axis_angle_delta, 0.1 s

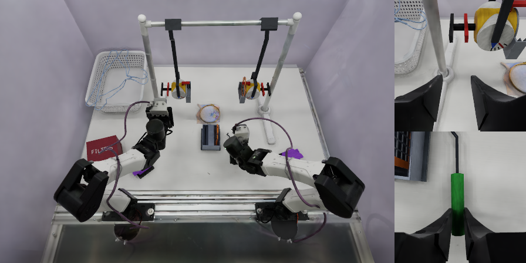R 233 -129 44, 69 7 -72, 11 -99 1, 17. L 366 172 184, 100 0 -8, 1 -100 1, 42. Camera -177 35 956, 50 0 -87, 0 -100 0

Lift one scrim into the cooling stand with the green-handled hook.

right position: 1.3 -0.4 -0.7; rotation: 0.28 -0.69 -0.66 8.6; gripper: 0.0
left position: 0.0 0.0 0.0; gripper: 4.3
